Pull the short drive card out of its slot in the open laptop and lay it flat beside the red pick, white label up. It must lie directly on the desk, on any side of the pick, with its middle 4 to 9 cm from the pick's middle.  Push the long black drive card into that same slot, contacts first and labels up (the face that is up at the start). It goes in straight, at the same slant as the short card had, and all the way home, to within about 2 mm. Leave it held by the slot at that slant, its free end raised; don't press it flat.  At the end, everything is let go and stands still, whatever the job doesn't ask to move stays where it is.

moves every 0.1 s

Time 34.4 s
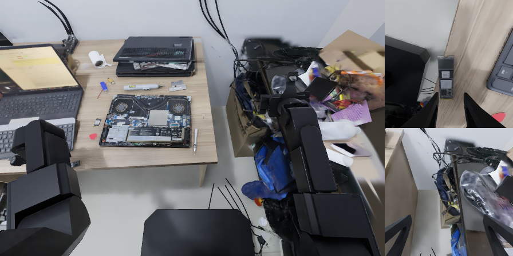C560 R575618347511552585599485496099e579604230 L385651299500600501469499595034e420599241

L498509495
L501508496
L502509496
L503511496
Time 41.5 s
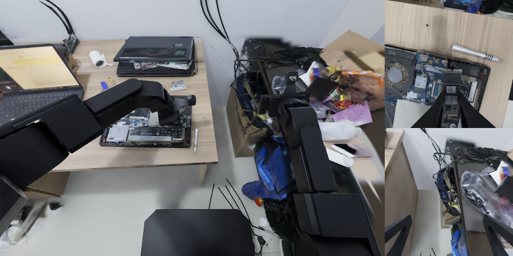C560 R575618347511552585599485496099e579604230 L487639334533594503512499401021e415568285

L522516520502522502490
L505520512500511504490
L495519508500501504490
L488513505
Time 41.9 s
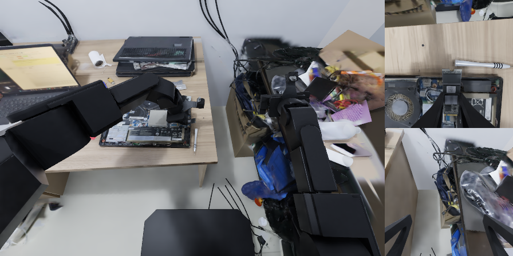C560 R575618347511552585599485496099e579604230 L492644337533594499497500400021e426565293

L486510503
L489507502
L490505502
L490504503
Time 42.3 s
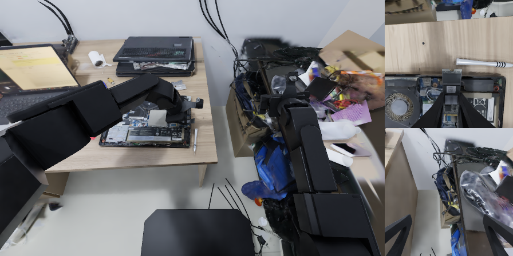C560 R575618347511552585599485496099e579604230 L492645337533594500497501400021e426565293

L491503503
L490504503
L491504503
L492504502
L495503501
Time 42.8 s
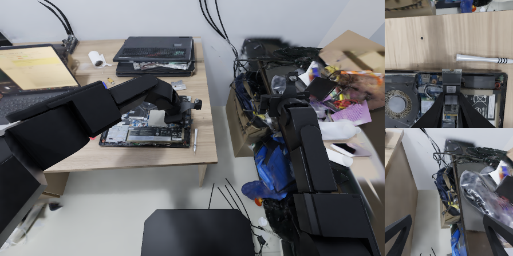C560 R575618347511552585599485496099e579604230 L490646337532595500498500400021e426565293

L498501501
L499501501
hold
L499496501
L500490501
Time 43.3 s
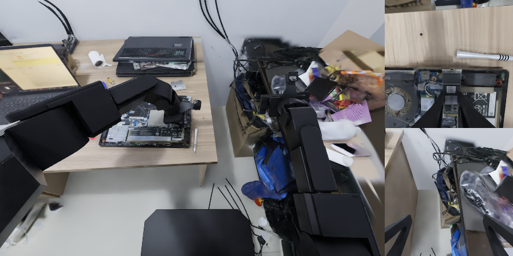C560 R575618347511552585599485496099e579604230 L489646337530595500498500400021e425565293

L500491503500500500490
L503492505
L505497505
L506501504
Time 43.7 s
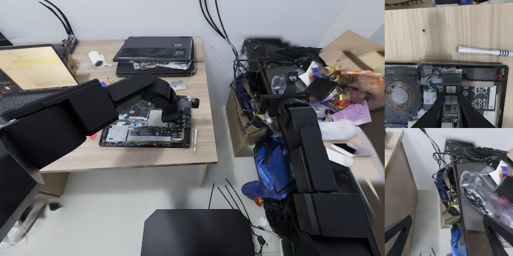C560 R575618347511552585599485496099e579604230 L487645338529596500498500400021e424564293

L505503502500500500490
L503504501
L505504500
L503505500
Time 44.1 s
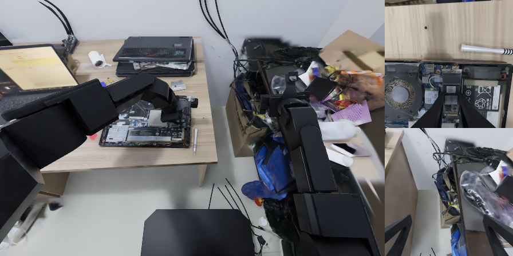C560 R575618347511552585599485496099e579604230 L486646339530595500499500400021e425564293

L500505499
L500504499
L501502500
L503502500
L502502500
L502502500
L502501500
hold
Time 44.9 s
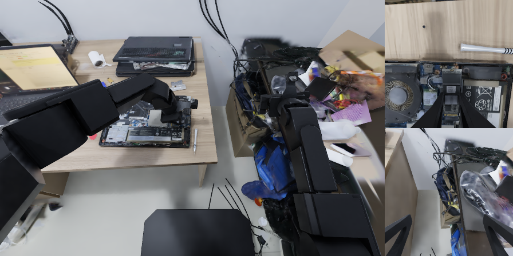C560 R575618347511552585599485496099e579604230 L486647339529596500499500400021e425564293

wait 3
L501502499
L501503498500501499490
L499503498
L498503498
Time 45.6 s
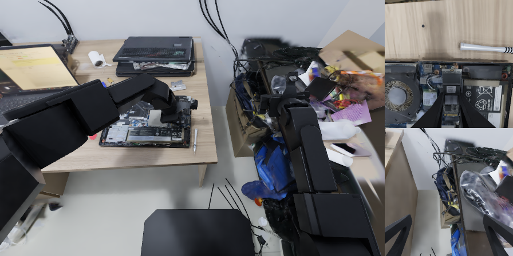C560 R575618347511552585599485496099e579604230 L486647339529596500498500400021e425564293

L497503498
L496503498
L496504498
L495505498499499500490
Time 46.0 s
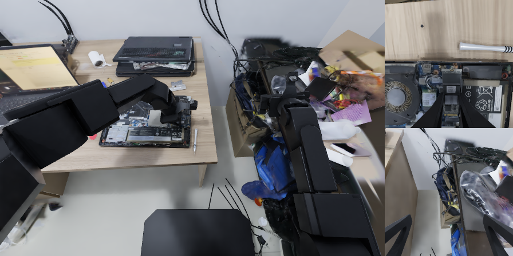C560 R575618347511552585599485496099e579604230 L486648338530595499497500400021e425564293

L494504498
L494505498
L492504499
L491504499
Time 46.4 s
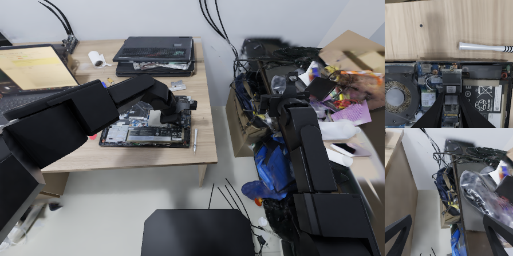C560 R575618347511552585599485496099e579604230 L486648338530595499497500400021e425564293

L489504500
L488504500
L489504500
L490505499
